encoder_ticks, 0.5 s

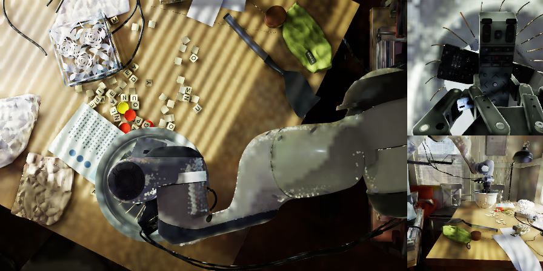R joints 18 39 -6 -97 8 132 64, 645 150 92, -7 4 -100, 83 56 -4, 43. Camera 533 94 1313, 0 -4 -100, -100 -1 0
2250,2486,1974,948,2142,3545,2773,43

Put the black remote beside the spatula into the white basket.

2226,2491,1996,952,2165,3556,2744,3
